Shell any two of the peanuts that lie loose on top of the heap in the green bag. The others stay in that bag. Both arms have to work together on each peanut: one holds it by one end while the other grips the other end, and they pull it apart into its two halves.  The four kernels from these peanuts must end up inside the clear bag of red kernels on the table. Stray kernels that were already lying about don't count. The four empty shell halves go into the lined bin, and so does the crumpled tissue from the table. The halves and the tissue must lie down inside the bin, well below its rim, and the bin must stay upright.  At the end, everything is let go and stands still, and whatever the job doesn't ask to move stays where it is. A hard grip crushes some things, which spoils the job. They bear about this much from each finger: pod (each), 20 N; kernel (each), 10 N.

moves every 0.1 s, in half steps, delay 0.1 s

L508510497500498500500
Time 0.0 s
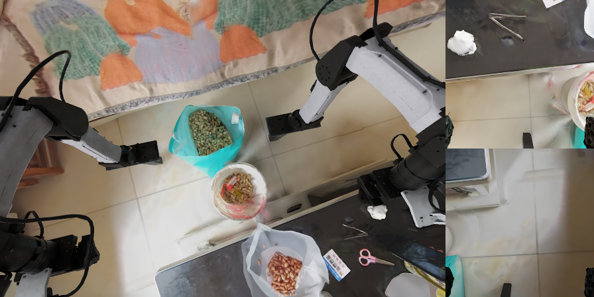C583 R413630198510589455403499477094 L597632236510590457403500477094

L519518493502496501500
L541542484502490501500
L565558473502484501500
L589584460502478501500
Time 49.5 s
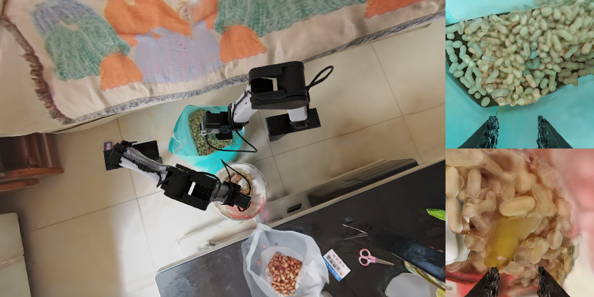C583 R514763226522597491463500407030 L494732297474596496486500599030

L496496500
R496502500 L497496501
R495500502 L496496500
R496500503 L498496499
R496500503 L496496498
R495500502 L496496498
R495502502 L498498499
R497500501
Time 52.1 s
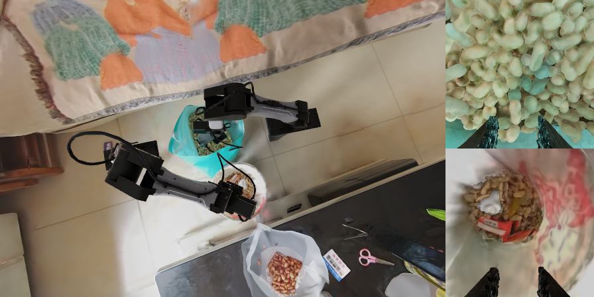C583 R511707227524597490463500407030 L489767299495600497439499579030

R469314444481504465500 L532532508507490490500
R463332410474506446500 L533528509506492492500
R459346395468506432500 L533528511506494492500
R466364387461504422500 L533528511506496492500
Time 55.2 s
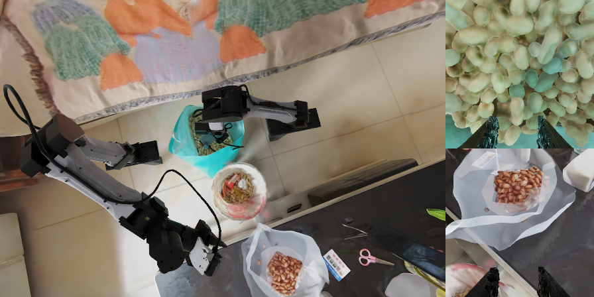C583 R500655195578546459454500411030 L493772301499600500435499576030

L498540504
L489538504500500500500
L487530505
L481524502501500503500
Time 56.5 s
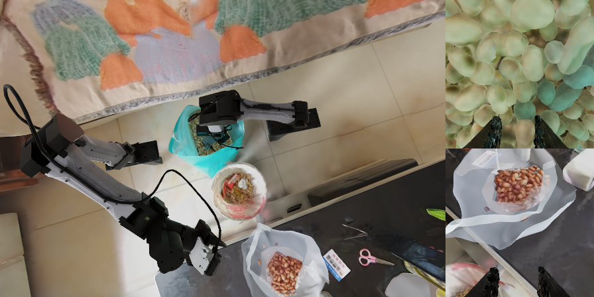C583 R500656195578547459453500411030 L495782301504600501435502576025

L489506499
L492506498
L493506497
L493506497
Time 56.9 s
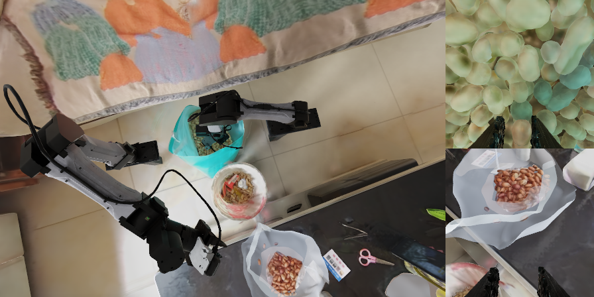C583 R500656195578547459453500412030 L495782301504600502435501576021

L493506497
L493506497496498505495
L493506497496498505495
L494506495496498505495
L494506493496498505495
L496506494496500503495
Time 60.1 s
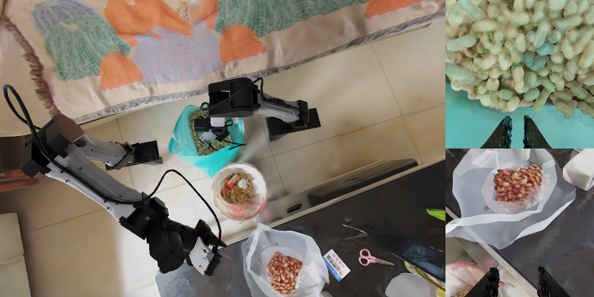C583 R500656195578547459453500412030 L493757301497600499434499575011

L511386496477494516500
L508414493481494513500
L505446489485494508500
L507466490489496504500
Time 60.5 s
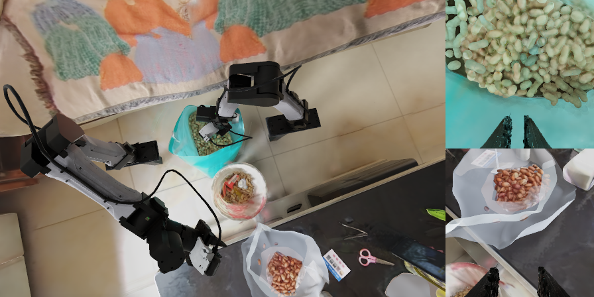C583 R500656195578547459453500412030 L493741302488599490432499574011

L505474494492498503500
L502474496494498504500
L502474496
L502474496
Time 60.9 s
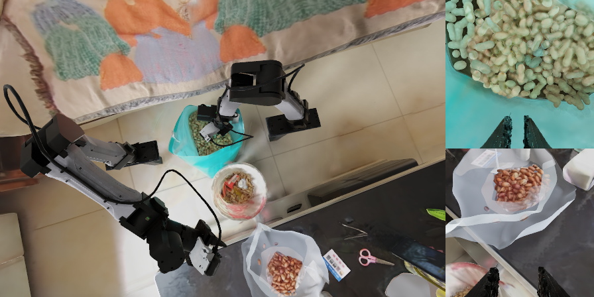C583 R500656195578547459453500412030 L494741301489599488431501573011

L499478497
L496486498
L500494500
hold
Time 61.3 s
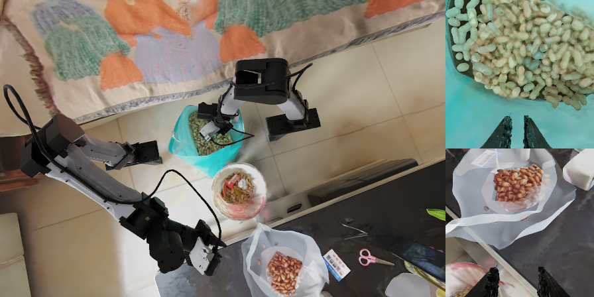C583 R500656195578547459453500412030 L493738301487598486431501572011

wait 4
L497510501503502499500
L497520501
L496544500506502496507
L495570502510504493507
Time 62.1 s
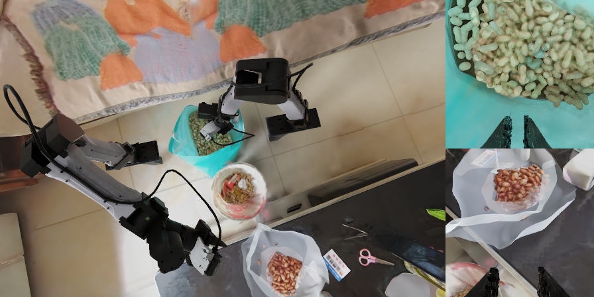C583 R500656195578547459453500412030 L494738301488598486431502572013

L490602502512504493510
L478618505515506496507
L467622504517504501506
L465622504518506504500
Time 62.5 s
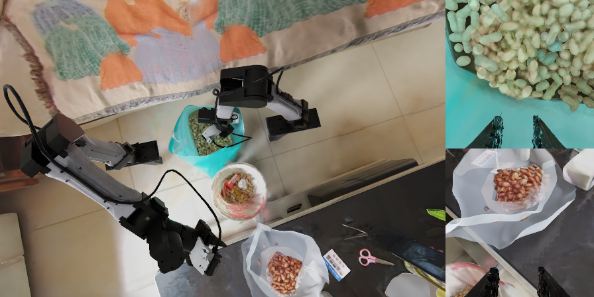C583 R500656195578547459453500412030 L497752300496599488432506573024

L465606504517504506500
L470592504515504505500
L476568504513504506500
L480552504511504505500
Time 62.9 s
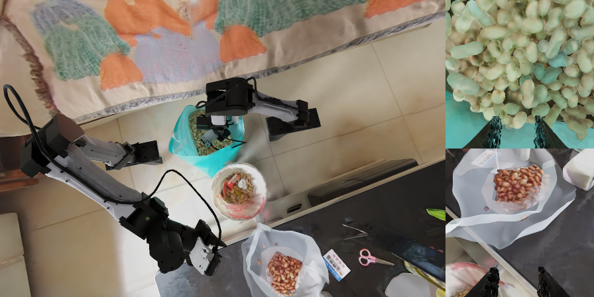C583 R500656195578547459453500412030 L494766300497600491432504573026

L489536506511504505500
L491528505509504504500
L494524504509504504500
L496524503510502502500
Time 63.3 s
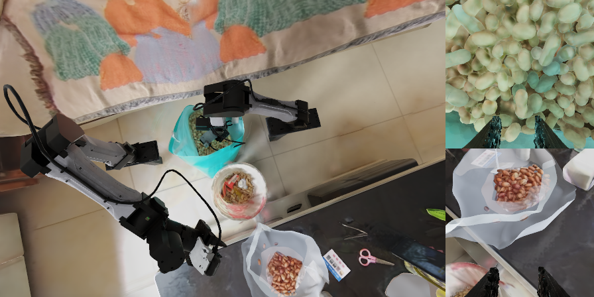C583 R500656195578547459453500412030 L492769300495600492433503574026

L498524504508502502500
L498524504508502502500
L499520502508502502500
L498512504506502501500
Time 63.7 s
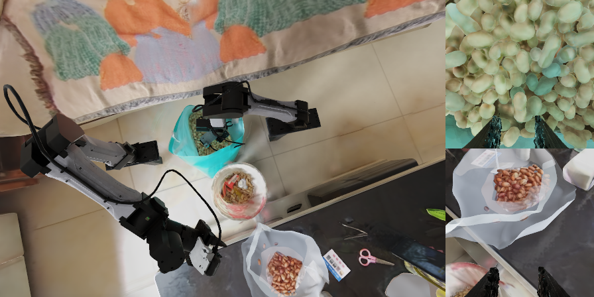C583 R500656195578547459453500412030 L492771300495600494433501574026

L495504502
L495500502
hold
hold
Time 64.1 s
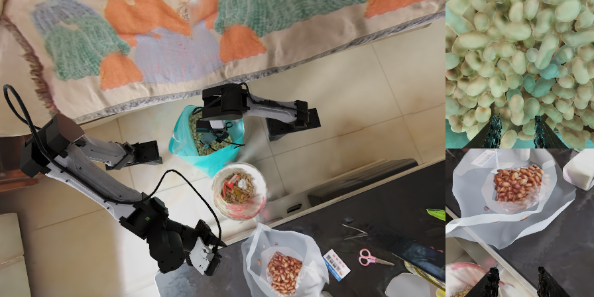C583 R500656195578547459453500412030 L492772301494600496433499575026

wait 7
L503508499
L503514499498496499500
L501528498499494497500
L499536497499492497500
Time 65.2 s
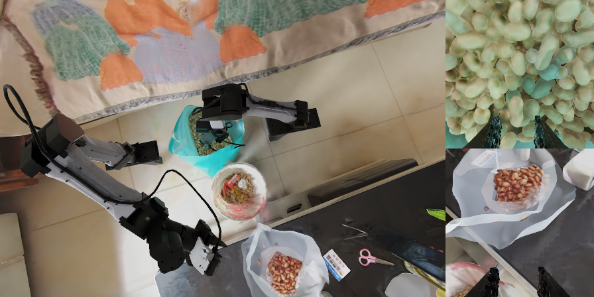C583 R500656195578547459453500412030 L492773301495600496433499575026

L497536496501490498500
L501530498501490498500
L502526496501492498500
L501524498501492498500
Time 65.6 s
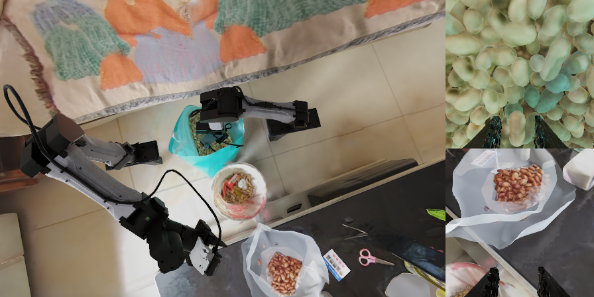C583 R500656195578547459453500412030 L492779300497600496432500574026

L501520498500494500500
L501514498498494499500
L501508498
L496504498
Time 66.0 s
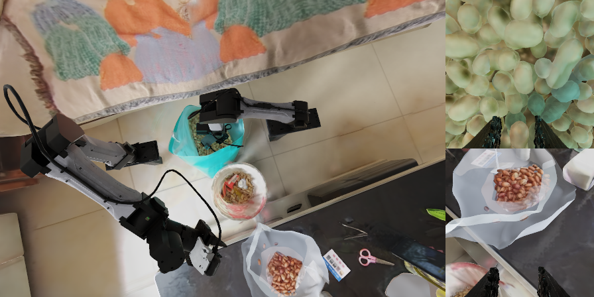C583 R500656195578547459453500412030 L492781300498600496432501573026

L498504499500494500495
L501504498500494500495
L501504498
L504504497
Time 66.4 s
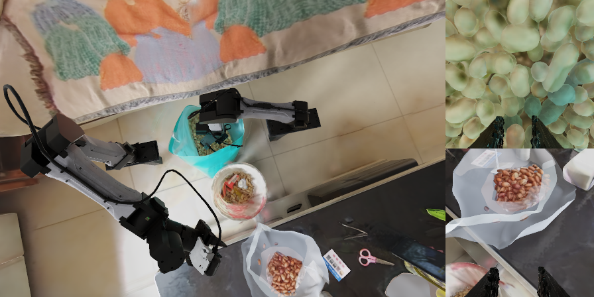C583 R500656195578547459453500412030 L492782300497600497431500572022

L504504497
L504504497
L504502497498500499495
L503502499498500499495
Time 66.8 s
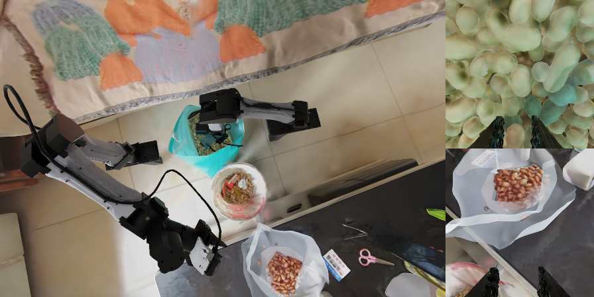C583 R500656195578547459453500412030 L492782301497600497430500571021

L504502497498500499495
L506502496498502499495
L506502496498502499495
L505502498498502499495
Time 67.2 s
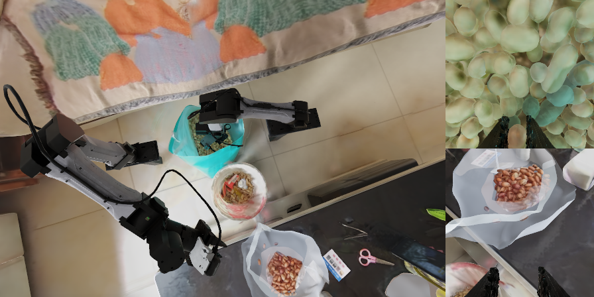C583 R500656195578547459453500412030 L491782301497600497430500571014

L505502498
L505502498
L506502496498502499507
L505502498
L505502498
L505502498
L505502498
L505502498
L505502498
L505502498
L505502498
L505502498
L505502498
L505502498
L506502496
L506502496
L505500498
L505498498
L505494498
L505490498
L507464499
L509440500
L508398502
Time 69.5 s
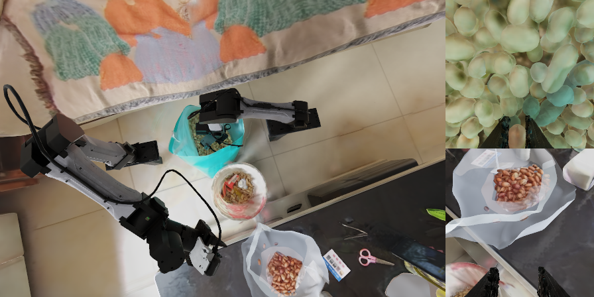C583 R500656195578547459453500412030 L493781301498600497430501571013

L492360503
L477330507495502511500
L483320508491502514500
L505334509486502511500
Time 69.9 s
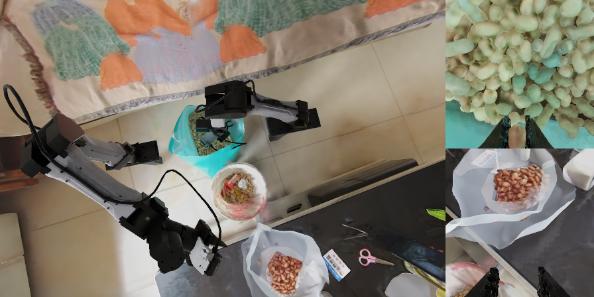C583 R500656195578547459453500412030 L493763301495600497429499570013

L520352509482504509500
L523388508481504507500
L522416504482504505500
L519448498486502502500
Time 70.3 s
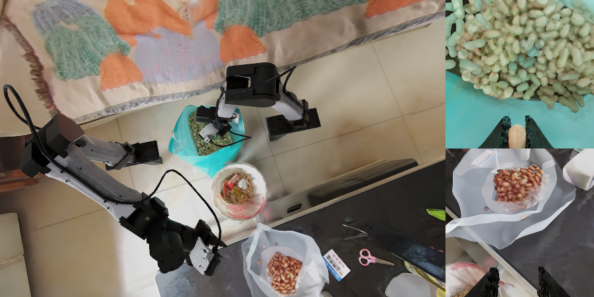C583 R500656195578547459453500412030 L492743302487599491430497571013

L517466497491502500500
L512474499494502499500
L507474499496504500500
L504474500495504502500
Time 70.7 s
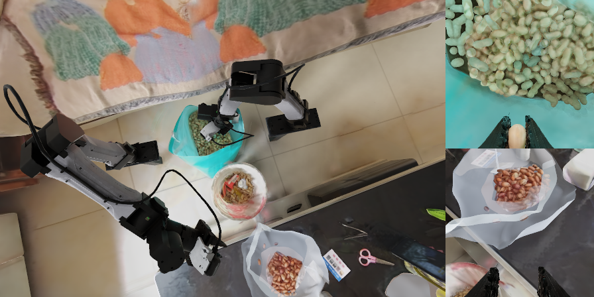C583 R500656195578547459453500412030 L494741302488599489429500571013

L504474502495504502500
L502478501495504502500
L501486503
L504494500
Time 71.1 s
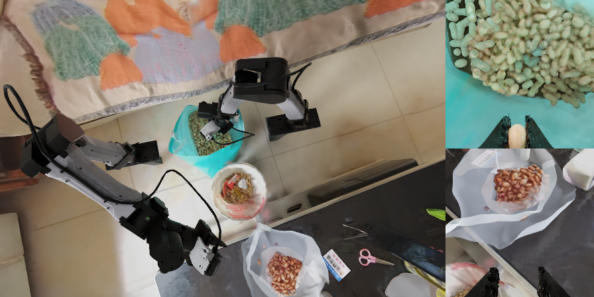C583 R500656195578547459453500412030 L494738302487598487430500571013

L504500500
hold
hold
hold
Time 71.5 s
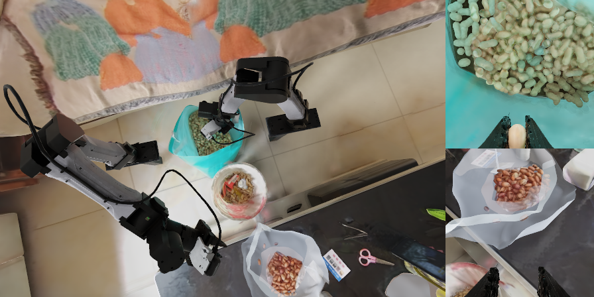C583 R500656195578547459453500412030 L495738302488598486430502572013

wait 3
L496488500504496502500
L495476497505494503500
L493444497511484505500
L492420494515476507500
L499390484522462510500
L506372474526450510500
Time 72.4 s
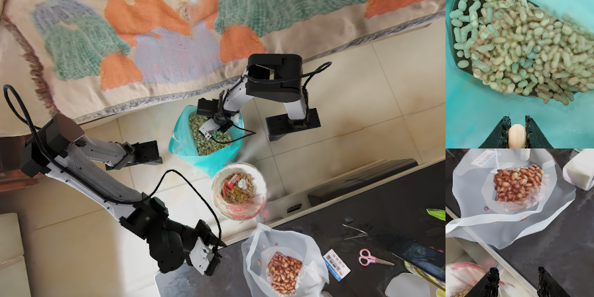C583 R500656195578547459453500412030 L492728301483598487427496568013

L520364452529436514500
L531362439530428516500
L546372416527416523500
L555384400522410528500
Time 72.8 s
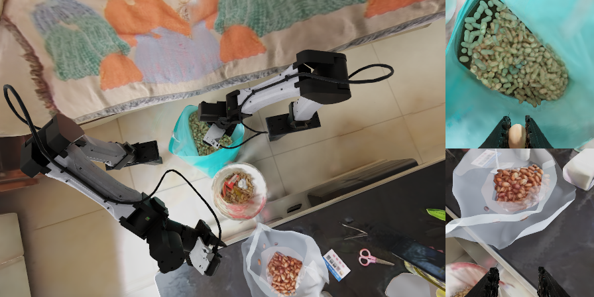C583 R500656195578547459453500412030 L493704292473596489411480542013

R504498497496496498500 L567398384519404531500
R507496494494494499500 L578414375516402532500
R517490488485488500500 L583424369513404535500
R525484483474480499500 L582426366509406537500
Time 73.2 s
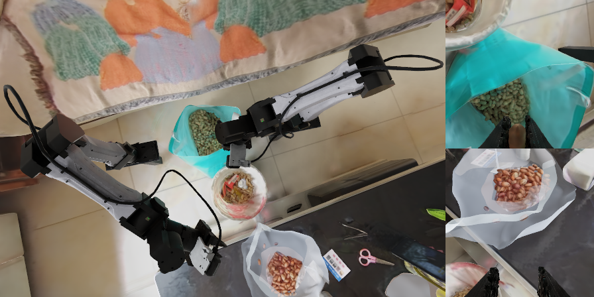C583 R500656195578547459454499411030 L504684270463590476408461494013

R538474476461470497500 L579424363504410539500
R545466470452462495500 L577422359499414539500
R554458465442454493500 L573414353491420542500
R560452466435448494500 L568402344483422545500
